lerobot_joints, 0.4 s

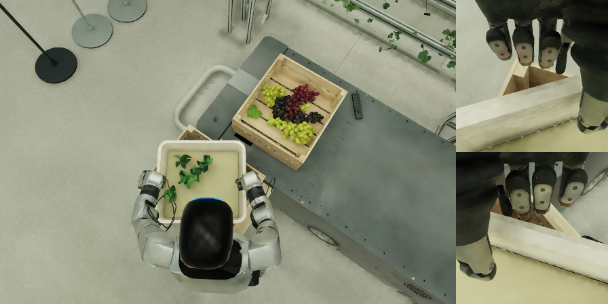R joints -45 -9 20 40 19 67 -21, 269 -105 187, 25 62 -74, 21 -78 -59, 58, tips -16 57 143, -14 135 146, -20 81 88, -31 83 81, -48 89 76. L joints -42 35 -27 43 -21 60 13, 277 252 192, 25 -46 -86, 13 89 -44, 57, tips 2 58 144, 1 131 144, 11 85 89, 24 88 82, 39 94 78. Camera 19 -35 1418, 29 0 -96, 2 -100 1
{"right_j1.pos": -44.9, "right_j2.pos": -8.5, "right_j3.pos": 19.9, "right_j4.pos": 40.4, "right_j5.pos": 18.7, "right_j6.pos": 67.2, "right_j7.pos": -21.1, "right_grip.pos": 70, "right_thumb_x.pos": -15.6, "right_thumb_y.pos": 56.8, "right_thumb_z.pos": 143.0, "right_index_x.pos": -13.7, "right_index_y.pos": 134.7, "right_index_z.pos": 145.6, "right_middle_x.pos": -19.9, "right_middle_y.pos": 80.6, "right_middle_z.pos": 88.2, "right_ring_x.pos": -31.0, "right_ring_y.pos": 82.6, "right_ring_z.pos": 80.5, "right_little_x.pos": -48.1, "right_little_y.pos": 89.0, "right_little_z.pos": 76.4, "left_j1.pos": -42.3, "left_j2.pos": 35.1, "left_j3.pos": -27.4, "left_j4.pos": 42.7, "left_j5.pos": -21.1, "left_j6.pos": 59.6, "left_j7.pos": 12.6, "left_grip.pos": 66, "left_thumb_x.pos": 2.2, "left_thumb_y.pos": 58.5, "left_thumb_z.pos": 144.4, "left_index_x.pos": 1.0, "left_index_y.pos": 131.1, "left_index_z.pos": 143.9, "left_middle_x.pos": 10.8, "left_middle_y.pos": 84.5, "left_middle_z.pos": 89.5, "left_ring_x.pos": 24.0, "left_ring_y.pos": 87.6, "left_ring_z.pos": 82.4, "left_little_x.pos": 39.4, "left_little_y.pos": 94.4, "left_little_z.pos": 78.5}

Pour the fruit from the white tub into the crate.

{"right_j1.pos": -28.6, "right_j2.pos": -11.7, "right_j3.pos": 16.8, "right_j4.pos": -0.1, "right_j5.pos": 19.2, "right_j6.pos": 72.7, "right_j7.pos": -32.4, "right_grip.pos": 100, "right_thumb_x.pos": -10.5, "right_thumb_y.pos": 44.2, "right_thumb_z.pos": 142.0, "right_index_x.pos": -5.0, "right_index_y.pos": 149.9, "right_index_z.pos": 141.1, "right_middle_x.pos": -19.9, "right_middle_y.pos": 80.6, "right_middle_z.pos": 88.2, "right_ring_x.pos": -31.0, "right_ring_y.pos": 82.6, "right_ring_z.pos": 80.5, "right_little_x.pos": -48.1, "right_little_y.pos": 88.9, "right_little_z.pos": 76.4, "left_j1.pos": -23.7, "left_j2.pos": 41.3, "left_j3.pos": -11.8, "left_j4.pos": 5.2, "left_j5.pos": -27.5, "left_j6.pos": 61.9, "left_j7.pos": 26.6, "left_grip.pos": 95, "left_thumb_x.pos": -2.2, "left_thumb_y.pos": 45.0, "left_thumb_z.pos": 144.0, "left_index_x.pos": -4.7, "left_index_y.pos": 145.9, "left_index_z.pos": 141.4, "left_middle_x.pos": 10.8, "left_middle_y.pos": 84.5, "left_middle_z.pos": 89.5, "left_ring_x.pos": 24.0, "left_ring_y.pos": 87.7, "left_ring_z.pos": 82.4, "left_little_x.pos": 39.4, "left_little_y.pos": 94.4, "left_little_z.pos": 78.5}
